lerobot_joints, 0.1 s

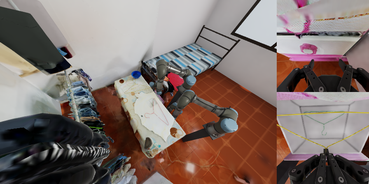R joints -109 -158 -118 -7 84 -28, 315 -570 306, -23 -4 -97, 18 -98 0, 4. L joints -149 -189 -88 23 131 -64, 308 -148 200, 69 13 -71, 18 -98 0, 88. Camera 878 236 1715, -18 -53 -83, -95 30 1
{"right_j1.pos": -108.6, "right_j2.pos": -157.9, "right_j3.pos": -118.4, "right_j4.pos": -7.4, "right_j5.pos": 83.5, "right_j6.pos": -28.0, "right_grip.pos": 5, "left_j1.pos": -149.1, "left_j2.pos": -188.6, "left_j3.pos": -87.6, "left_j4.pos": 23.1, "left_j5.pos": 130.7, "left_j6.pos": -64.0, "left_grip.pos": 100}

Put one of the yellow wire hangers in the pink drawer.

{"right_j1.pos": -108.5, "right_j2.pos": -164.3, "right_j3.pos": -114.6, "right_j4.pos": 0.3, "right_j5.pos": 86.2, "right_j6.pos": -28.4, "right_grip.pos": 0, "left_j1.pos": -149.1, "left_j2.pos": -188.6, "left_j3.pos": -87.6, "left_j4.pos": 23.1, "left_j5.pos": 130.7, "left_j6.pos": -64.0, "left_grip.pos": 100}
